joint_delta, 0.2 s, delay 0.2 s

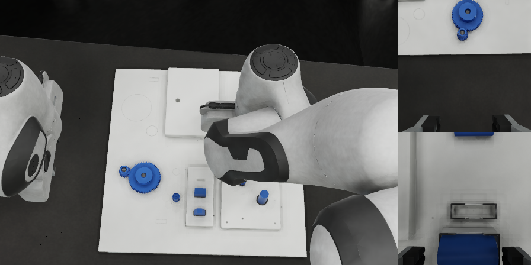R joints 6 34 8 -121 -9 156 65, 551 -98 49, 1 2 -100, 2 -100 -2, 73. L joints 24 13 -21 -143 11 155 127, 466 261 118, 0 0 -100, -100 -2 0, 48. Camera 147 -15 1021, 38 2 -92, 5 -100 0

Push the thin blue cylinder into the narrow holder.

R491552498659509390469501 L500500500500500500500502
